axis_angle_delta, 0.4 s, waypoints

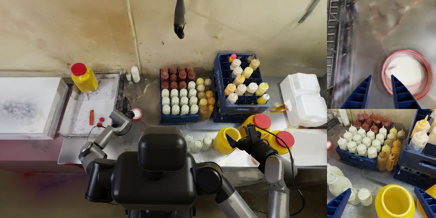R 243 -421 401, 76 29 -59, 38 -92 3, 102. L 525 241 64, 57 1 -82, 0 -100 0, 30. Camera -106 -34 1343, 46 0 -89, 0 -100 0

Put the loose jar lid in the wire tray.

left position: 1.0 0.0 -4.3; rotation: 0.74 0.60 -0.31 0.1; gripper: 2.6
